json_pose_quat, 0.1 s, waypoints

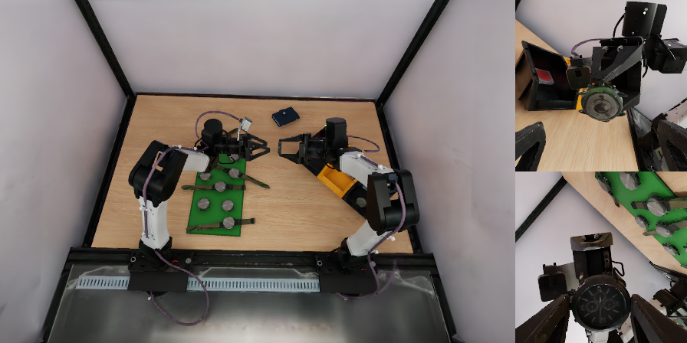R 346 -88 185, 20 94 -28, -73 -5 -69, 47. L 347 -26 187, 2 -100 -4, -76 -5 65, 88. Camera -203 19 972, 50 -2 -87, 1 -100 3
{"right": {"position": [0.346, -0.088, 0.185], "rotation": [0.577, -0.704, 0.378, 0.168], "gripper": 0.047}, "left": {"position": [0.347, -0.026, 0.187], "rotation": [0.626, 0.660, -0.292, 0.295], "gripper": 0.088}}

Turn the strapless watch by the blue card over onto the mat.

{"right": {"position": [0.348, -0.081, 0.202], "rotation": [0.591, -0.703, 0.357, 0.173], "gripper": 0.037}, "left": {"position": [0.347, -0.029, 0.202], "rotation": [0.629, 0.638, -0.316, 0.312]}}
